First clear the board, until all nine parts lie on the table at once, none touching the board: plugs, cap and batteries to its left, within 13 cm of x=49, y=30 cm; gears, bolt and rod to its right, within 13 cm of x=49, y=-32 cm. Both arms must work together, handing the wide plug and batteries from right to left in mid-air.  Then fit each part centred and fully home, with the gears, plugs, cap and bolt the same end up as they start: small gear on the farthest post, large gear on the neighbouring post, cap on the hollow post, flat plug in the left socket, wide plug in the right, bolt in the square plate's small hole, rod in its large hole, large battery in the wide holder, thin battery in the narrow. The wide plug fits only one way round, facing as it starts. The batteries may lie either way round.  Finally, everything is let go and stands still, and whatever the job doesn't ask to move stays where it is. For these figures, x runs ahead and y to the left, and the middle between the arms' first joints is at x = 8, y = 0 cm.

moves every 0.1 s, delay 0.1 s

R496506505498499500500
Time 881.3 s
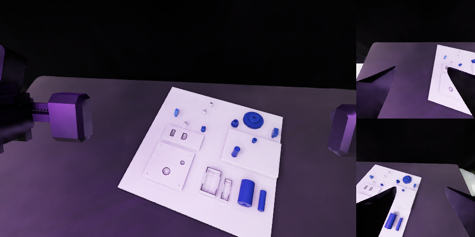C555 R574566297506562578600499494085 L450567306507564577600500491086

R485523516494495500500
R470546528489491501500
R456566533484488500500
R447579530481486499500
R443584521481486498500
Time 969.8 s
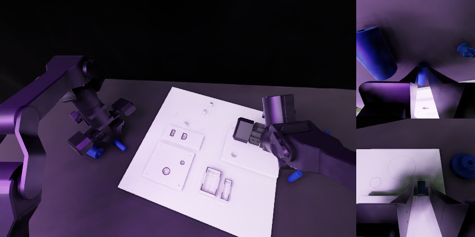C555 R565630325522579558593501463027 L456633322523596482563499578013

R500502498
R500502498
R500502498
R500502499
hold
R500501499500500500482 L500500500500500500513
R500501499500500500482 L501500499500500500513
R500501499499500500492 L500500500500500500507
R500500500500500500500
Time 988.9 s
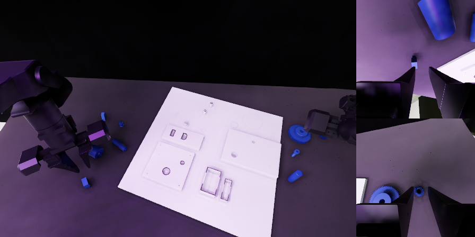C555 R612627327520582553593500464025 L443620299518594472591495541023

L508481513508509500500
L502494504502503500500
L499501500
hold
hold
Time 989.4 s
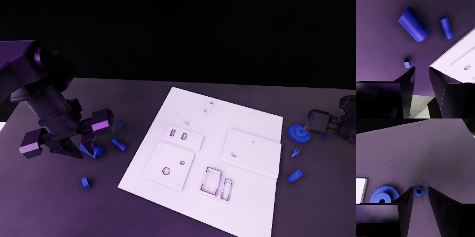C555 R612627327520582553593500464025 L446614303516596479595491530023

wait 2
L501501501501501499500
L502504505505505498500
L504509510509510497500
L506512515513515497500
L508515517516518496500
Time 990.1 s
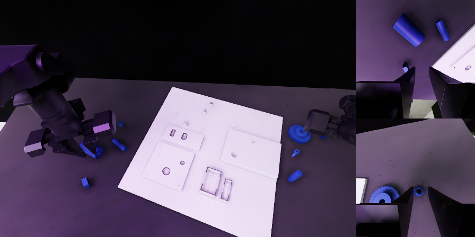C555 R612627327520582553593500464025 L447616305517597484597487521023

L510516519519522496500
L511516520521524497500
L511513520522525499500
L512511519522525500500
L512509517522525501500
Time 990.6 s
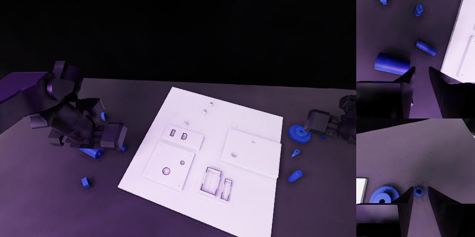C555 R612627327520582553593500464025 L452624314521597510595481477023

L511507514521523502500
L511505512519521502500
L509503509516517502500
L507501506512513502500
L504500503508508501500
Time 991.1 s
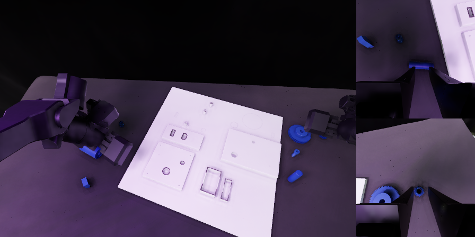C555 R612627327520582553593500464025 L457627320528591532580497441023

L502499501503503500500
hold
hold
hold
hold
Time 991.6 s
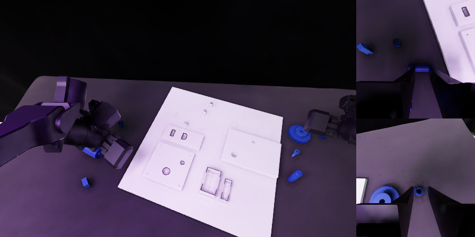C555 R612627327520582553593500464025 L458627321529589535578499437023

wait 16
L500502501500500500538
L500504501500501501538
L499505500500501500524
L499506500
L499506500
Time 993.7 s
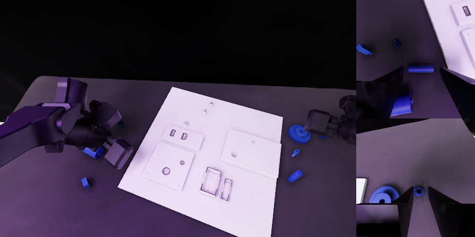C555 R612627327520582553593500464025 L458628321529589535577500437062

L500504500
L500505499
L500505500
L500506500
L500506499
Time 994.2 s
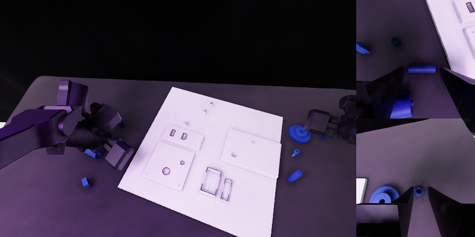C555 R612627327520582553593500464025 L458630321529589535577499437061

L500505499
L500504499
L500502500
hold
hold
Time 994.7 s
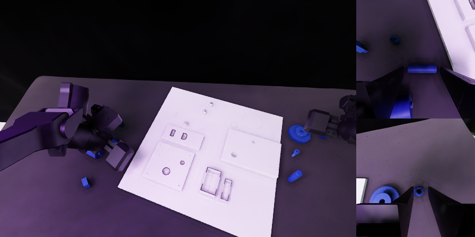C555 R612627327520582553593500464025 L458632321529589535577499437061

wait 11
L500500500500500501483
L499500500500500500483
hold
hold
hold
hold
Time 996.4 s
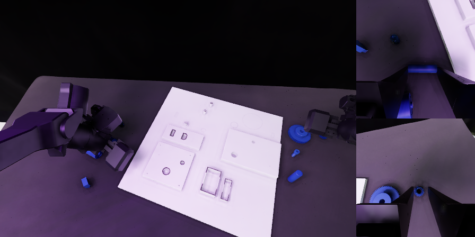C555 R612627327520582553593500464025 L458632321529589535577499437047

L500493500
L500486500
L515472494500507502500
L529461488500515504500
L522473491500512503500
L507491497500504501500
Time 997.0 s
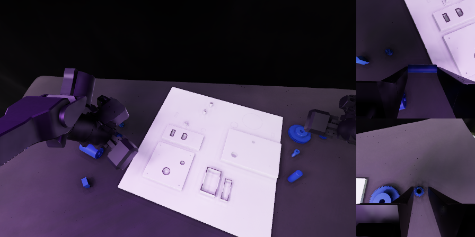C555 R612627327520582553593500464025 L464621318531590531569502427047

hold
hold
hold
hold
L505500500500503500500
L522500499499510502500
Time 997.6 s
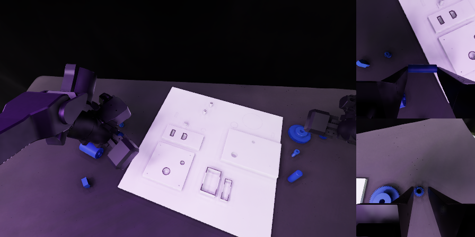C555 R612627327520582553593500464025 L465620318531590530568502426047

L542501497498518504500
L562502492497527506500
L575502485497533508500
L583503475497537509500
L584504466498538509500
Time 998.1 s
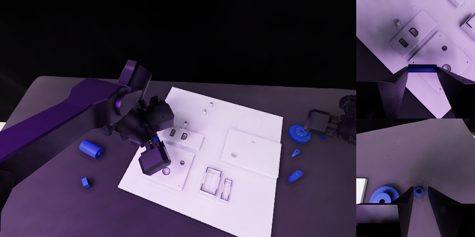C555 R612627327520582553593500464025 L492621313532594514532503405047

L580505458498538508500
L572505454499536507500
L559505456499531506500
L543504463499524505500
L525502477500514503500
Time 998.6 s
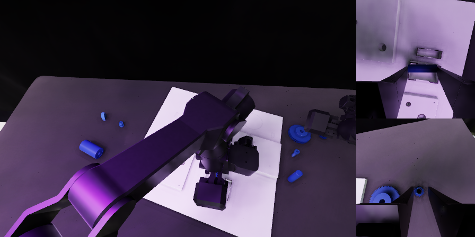C555 R612627327520582553593500464025 L527623291522597494472501404047

L509501491500506502500
hold
hold
hold
hold
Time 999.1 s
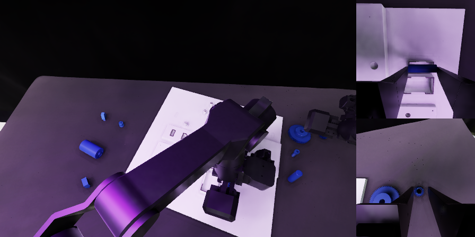C555 R612627327520582553593500464025 L531624287519598492463500407047

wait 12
R500501500 L500502500
R499502500 L500504499
R499502501 L499504500
R499504501 L499505500
R499503501 L500505500
R500503500 L500505500
R499502500 L500503500
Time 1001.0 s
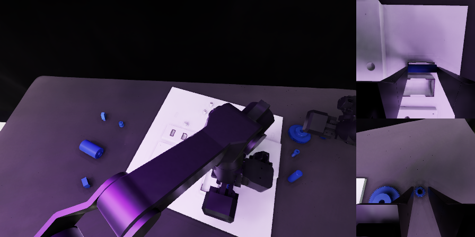C555 R612628328520582553593500465025 L531626287519598492463500407047

R499503501 L500504500
R500504500 L500505500
R500504500 L500506500
R500505500 L500505500
R500505500 L500504500
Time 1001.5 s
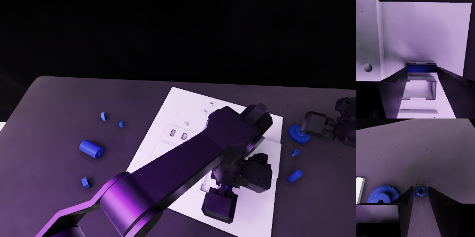C555 R612630328520582553594500465025 L531628287519598492463500407047

R500504500 L500505500
R500502500 L500504500
L500505500
L500503500
hold
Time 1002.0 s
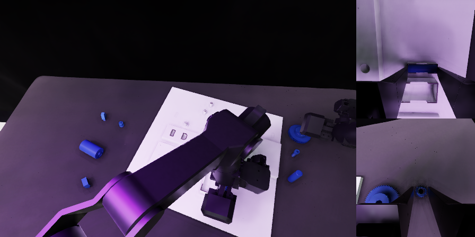C555 R612631328520582553594500465025 L531630287519598493464500407047

L500500500
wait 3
R500499500500500500486 L500500500500500500513
R500500500500500500486 L500500500500500500513
R500500500500500500495 L500500500500500500508
hold
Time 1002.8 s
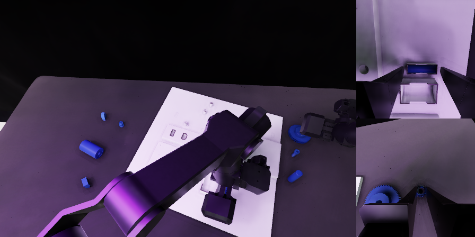C555 R612631328520582553594500465014 L531630287519598492463500407061

hold
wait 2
R500496500 L500495500
R500493500 L500490500
R501490501 L497487501500497499500
R501490501 L493488502501494498500
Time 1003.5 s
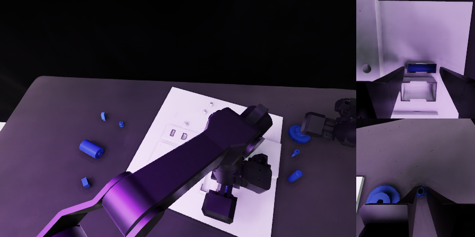C555 R612630328520583553594500465014 L531628287519598492463500407060

R500494500 L494494502501495499500
R500498500 L499498501
hold
hold
hold
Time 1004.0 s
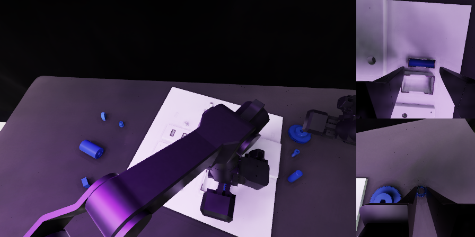C555 R612628328520582553594500465014 L529626288521598494469501405060

hold
L496499504500498499500
L485499514500492498500
L469499528500484496500
L453499539501476494500
L439498544501470492500
L426498544502466491500
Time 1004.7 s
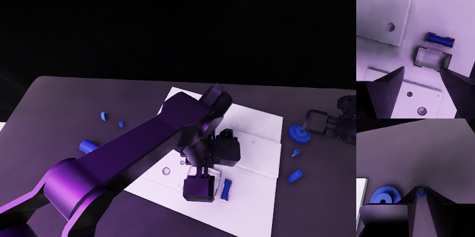C555 R612628328520582553594500465014 L515625300527596501493503400060

L415498540502464491500
L409498533503462490500
L406498523504462490500
L408498512505463490500
L414499503505466491500
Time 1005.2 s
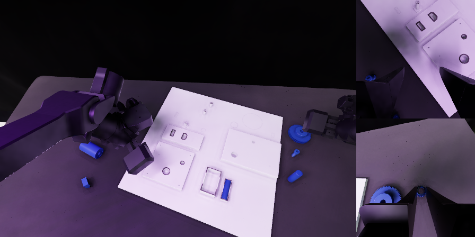C555 R612628328520582553594500465014 L472624318534590527556504417060

L426500496504470492500
L439500492504475494500
L455500491504481495500
L474500494502488497500
L491499498501496499500
